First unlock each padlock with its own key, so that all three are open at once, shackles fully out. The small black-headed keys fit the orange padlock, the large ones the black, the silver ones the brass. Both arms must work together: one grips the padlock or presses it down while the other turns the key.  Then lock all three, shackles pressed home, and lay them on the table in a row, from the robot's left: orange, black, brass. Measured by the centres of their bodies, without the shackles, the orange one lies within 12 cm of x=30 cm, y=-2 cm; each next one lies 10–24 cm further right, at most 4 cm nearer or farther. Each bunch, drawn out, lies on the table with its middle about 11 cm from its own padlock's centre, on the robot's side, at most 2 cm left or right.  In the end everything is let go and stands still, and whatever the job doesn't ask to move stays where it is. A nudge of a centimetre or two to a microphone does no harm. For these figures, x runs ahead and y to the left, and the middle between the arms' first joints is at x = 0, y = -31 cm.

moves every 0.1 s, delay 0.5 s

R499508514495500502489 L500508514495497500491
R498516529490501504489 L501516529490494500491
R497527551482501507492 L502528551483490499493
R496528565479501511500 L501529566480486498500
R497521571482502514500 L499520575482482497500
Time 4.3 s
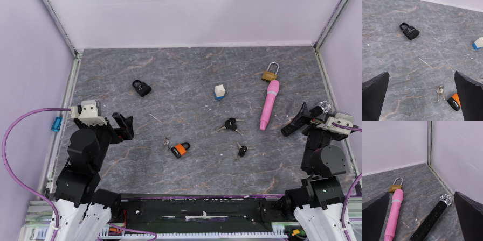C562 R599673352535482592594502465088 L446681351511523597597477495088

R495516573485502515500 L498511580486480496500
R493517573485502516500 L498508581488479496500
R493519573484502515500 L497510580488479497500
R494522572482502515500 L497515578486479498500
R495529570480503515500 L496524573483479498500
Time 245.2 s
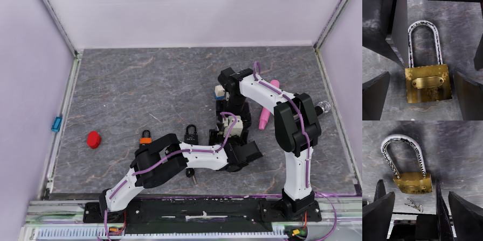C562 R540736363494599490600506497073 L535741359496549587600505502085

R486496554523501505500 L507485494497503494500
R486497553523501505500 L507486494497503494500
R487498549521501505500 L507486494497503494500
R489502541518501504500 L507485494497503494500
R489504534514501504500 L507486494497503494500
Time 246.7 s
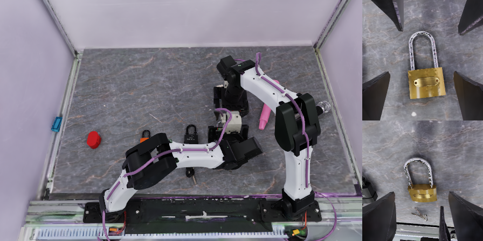C562 R537731376491599507600509499073 L535732359500548587600498501085

R500499497
R500499497
R500499497
R500499497
R500500497
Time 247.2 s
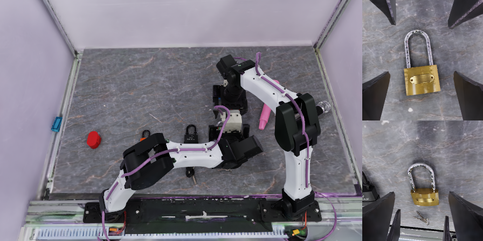C562 R537731377490599509599510499073 L537731358503550586600495499085

R500499497
R500500497 L501510496499497503490
R500500497 L502517493498495506490
R501500497 L502519493498495507493
R501500497 L501521495499495508500
R501499498 L496519497500495507500
R500499498 L497515501501495506500
L498512503502496504500
L500511504502497503500
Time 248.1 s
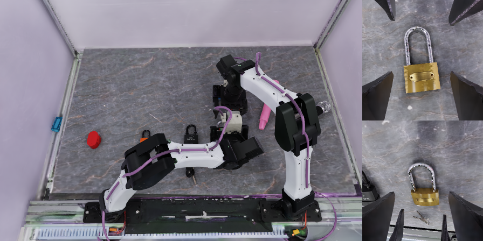C562 R537731377490599509599510499073 L537732357502552586600496501076

L500510504502497503500
R500498500 L500508504502498503500
R500498500 L500509504503498503500
R500498500 L500508504503498502500
L500507504503498502500
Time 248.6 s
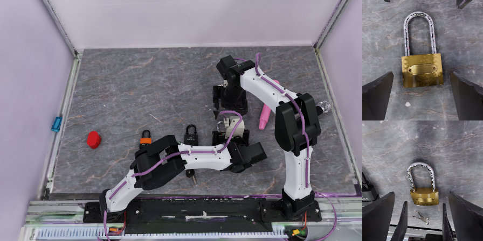C562 R537732376490599508599510499073 L537739355496554584600501504076

L500506504503498502500
L500506504503498502500
L501505504503498502500
L501505504503498502500
L501505504503498501500
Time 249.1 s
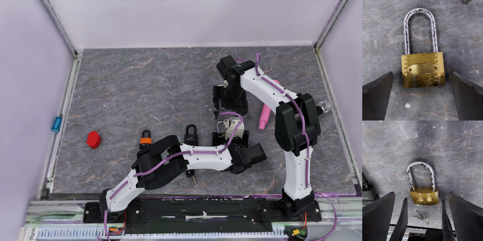C562 R537732376490599508599510499073 L537741355495555584600502504076

L501503504
L501500502
hold
hold
hold
L500501500499500501465
